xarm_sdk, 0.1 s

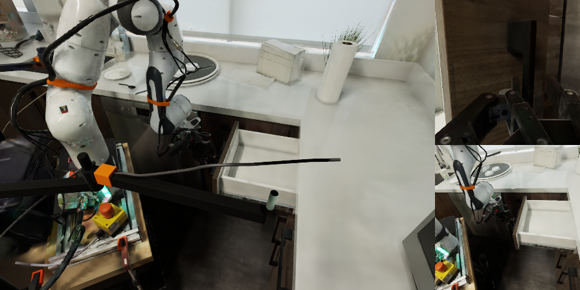R 436 -11 -116, 49 -59 -64, -50 41 -76, 35. Camera 157 -695 615, 30 70 -65, 92 -40 0
arm.set_servo_cartesian([435.9, -11.1, -115.9, -129.9, -5.0, -135.8])
arm.set_gripper_position(338)

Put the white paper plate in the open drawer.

arm.set_servo_cartesian([424.9, 6.8, -102.3, -130.2, -5.2, -135.6])
arm.set_gripper_position(331)
